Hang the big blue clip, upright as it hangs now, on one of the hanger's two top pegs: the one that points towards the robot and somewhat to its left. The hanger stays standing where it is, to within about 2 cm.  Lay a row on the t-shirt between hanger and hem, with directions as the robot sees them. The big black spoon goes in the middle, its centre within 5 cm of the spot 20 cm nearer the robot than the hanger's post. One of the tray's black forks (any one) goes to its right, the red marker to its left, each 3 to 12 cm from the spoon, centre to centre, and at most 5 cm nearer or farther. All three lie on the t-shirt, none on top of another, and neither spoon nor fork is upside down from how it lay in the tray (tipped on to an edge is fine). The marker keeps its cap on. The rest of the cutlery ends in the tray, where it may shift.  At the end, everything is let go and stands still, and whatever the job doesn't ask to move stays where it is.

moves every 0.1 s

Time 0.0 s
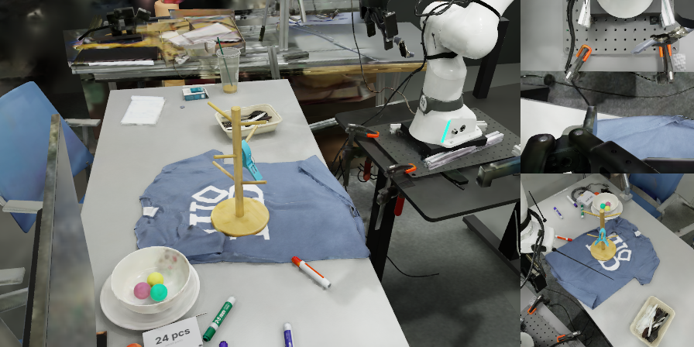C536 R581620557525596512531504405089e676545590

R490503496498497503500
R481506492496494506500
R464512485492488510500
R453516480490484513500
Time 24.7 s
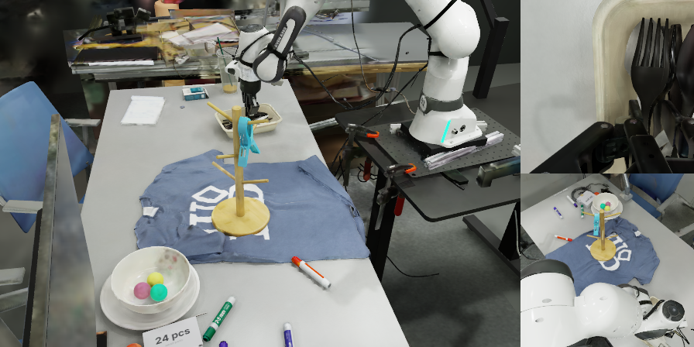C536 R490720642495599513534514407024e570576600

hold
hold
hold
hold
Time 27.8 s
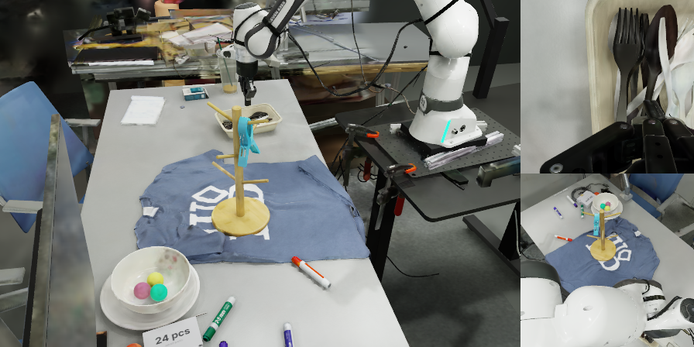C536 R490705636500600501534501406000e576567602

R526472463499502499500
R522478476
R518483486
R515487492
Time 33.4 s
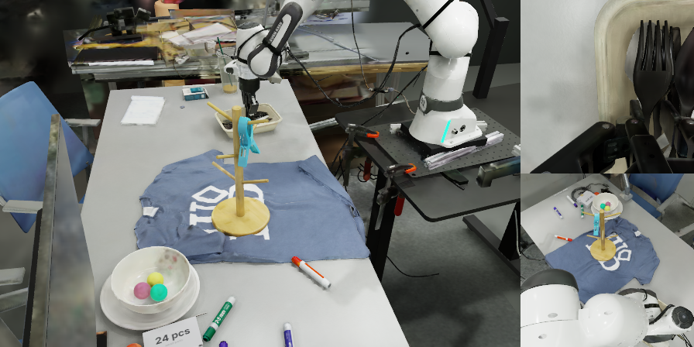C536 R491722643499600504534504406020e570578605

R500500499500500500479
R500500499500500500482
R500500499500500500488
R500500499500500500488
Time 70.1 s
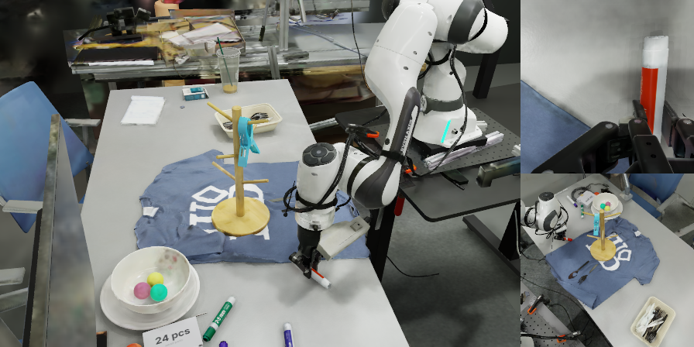C536 R532726454500600500426500432018e596584517

R501499500500500500482
R502499502500500500483
R502491502500500499483
R502483502
R502469502
R502455503
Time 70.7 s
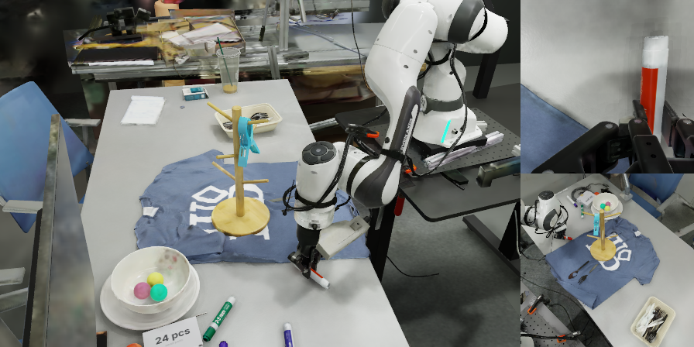C536 R531724453499600498426498433018e596583518

R505450513501494499490
R508449524502489499490
R511462542503480499490
R513474555503473499490
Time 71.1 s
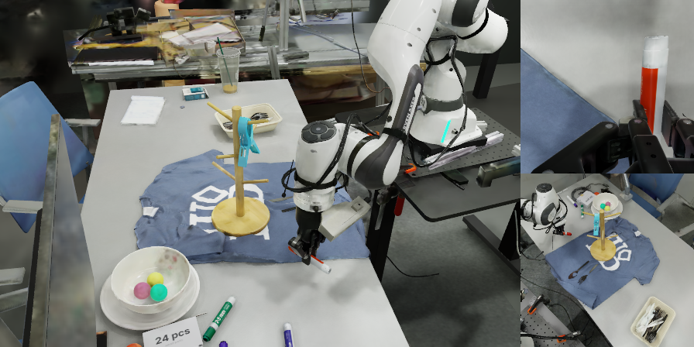C536 R531713455499600498433498425018e598575522

R515484565503466499490
R516488568502463500490
R517489568501461500490
R519488567501460501490
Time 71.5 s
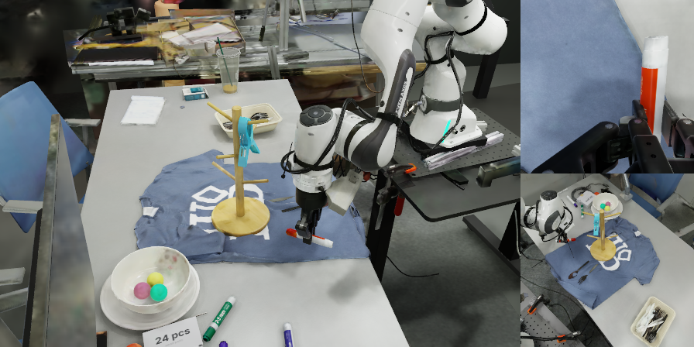C536 R532713472501600499462500407018e596568530

R519486566500459501490
R520486565500459501490
R519486563500460500490
R518487562500461500490
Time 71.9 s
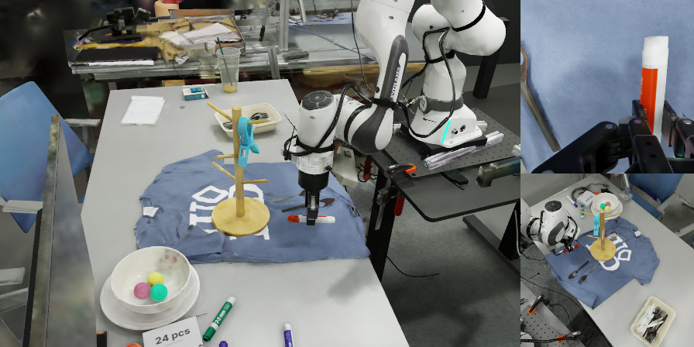C536 R535712489501600499500500400018e594561539

R517495554500465501490
R516503546500470501490
R514516532500479501490
R512525519500486501490
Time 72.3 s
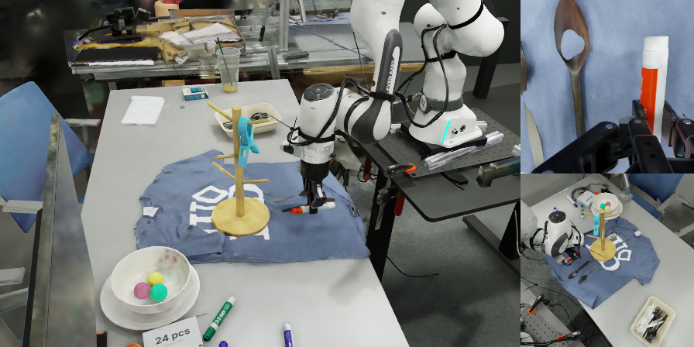C536 R537715501501600499524499403018e591559544

R509527510501491501490
R507528505501493501490
R504524503501495501490
R501520502500495501490
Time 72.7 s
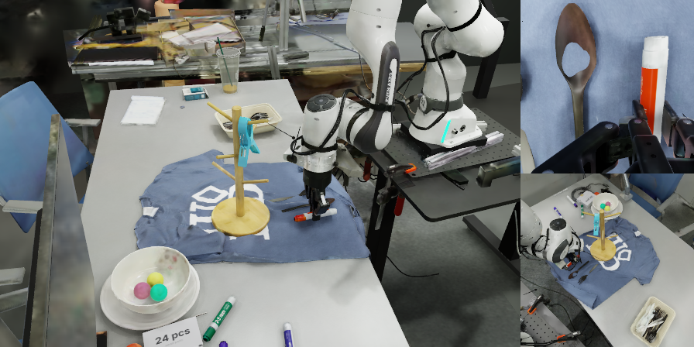C536 R539723503502600500527499404018e588563543

R499512501500496501490
R499506501500496501490
R499501501501496501490
R499499501501496501490
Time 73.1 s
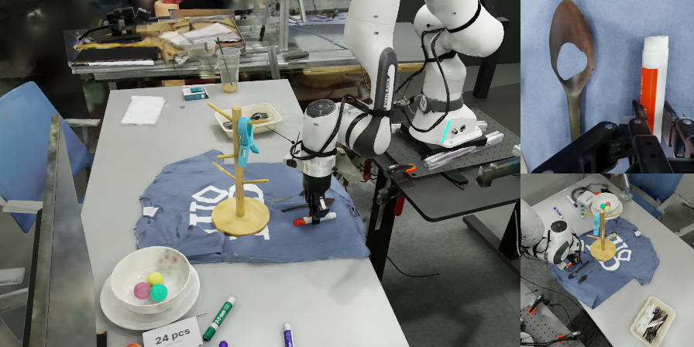C536 R539726503501600499528499404018e586566541

R500498502501496501490
R501499503501496501490
R501499503501497501490
R501499503
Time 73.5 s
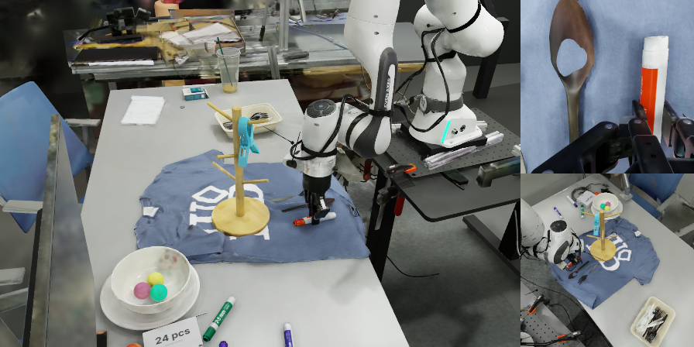C536 R539726502501600500530499405018e586566541

R501499503
R501499503
R501499503
R501499502
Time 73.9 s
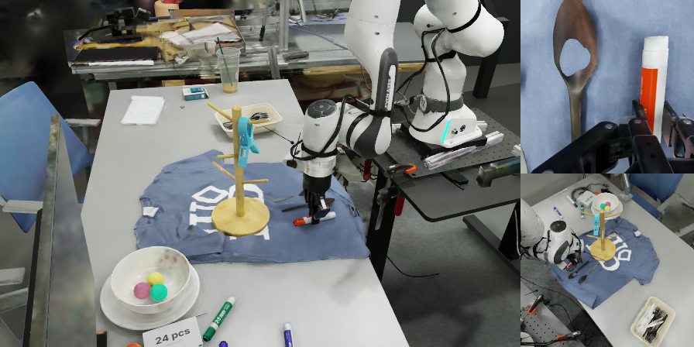C536 R539726503501600500531500405018e587566541

R501498501
R501498501
R501498501
R501498500
R501498501
R501498500
R500498500
hold
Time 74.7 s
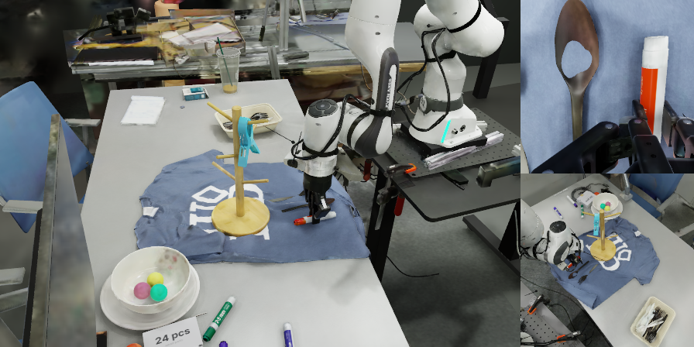C536 R539726503500600500531500405018e587565541

hold
hold
hold
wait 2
R501500500500500500514
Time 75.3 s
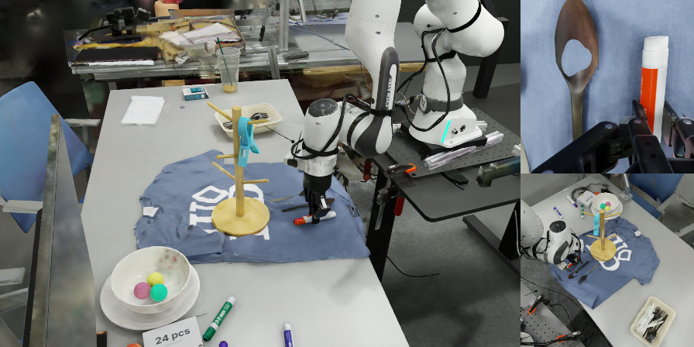C536 R539725503500600500531500405018e587565541

R501500500500500500515
R501500500500500500515
R500500500500500500507
hold
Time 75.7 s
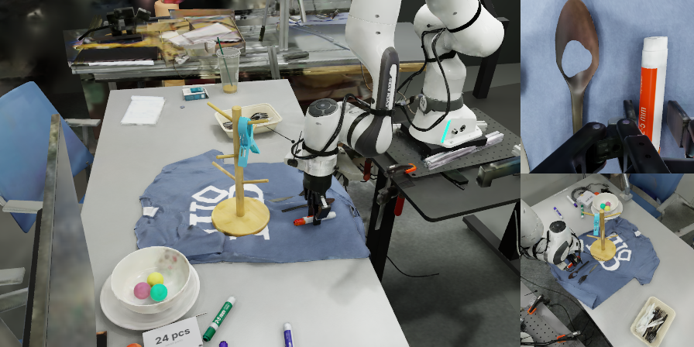C536 R539725503500600500531500405033e587564542

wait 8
R501490500
R502480500
R503465502
R506453505
R508444512500500499523
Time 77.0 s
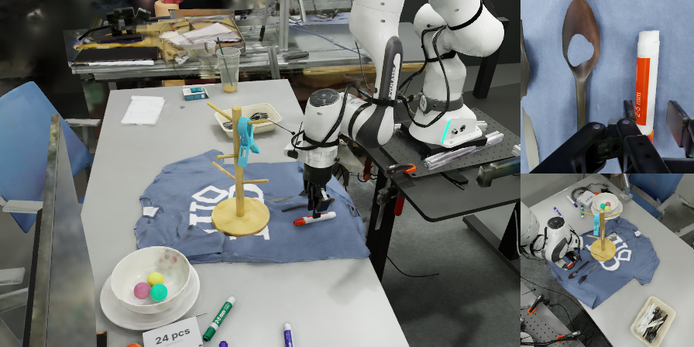C536 R539717503499600500531500405034e591559545

R511438519500500498523
R512441526500500498540
R512445530500500498533
R511457527500499498535
